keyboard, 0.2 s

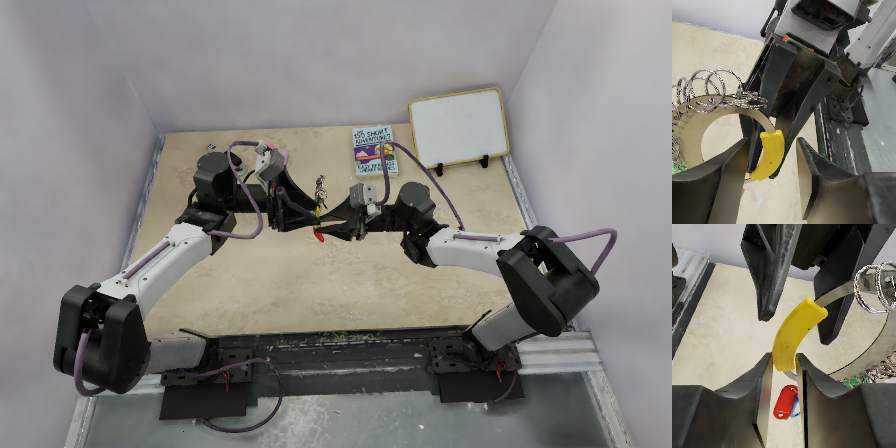R -37 648 391, -100 -4 -4, -2 -25 97, 19. L -48 602 394, 100 6 4, 6 -24 -97, 38. Camera 879, -1 86 52, 100 1 0

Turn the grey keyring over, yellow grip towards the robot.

R> x19 L> a1 r1
